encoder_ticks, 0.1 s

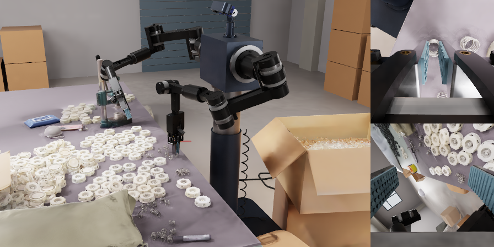R joints -12 52 -62 145 69 25, 492 -84 256, -9 85 -53, -38 -52 -77, 80. L joints 24 110 -56 113 -84 -18, 252 -64 28, 0 0 -100, 86 51 0, 12. Camera 868 1736 873, -33 -88 -34, -94 35 0
1908,2637,1341,3698,2829,2334,80,2320,3302,1411,3335,1088,1838,12

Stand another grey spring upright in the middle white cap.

1908,2637,1341,3698,2829,2334,82,2291,3302,1402,3307,1077,1832,12
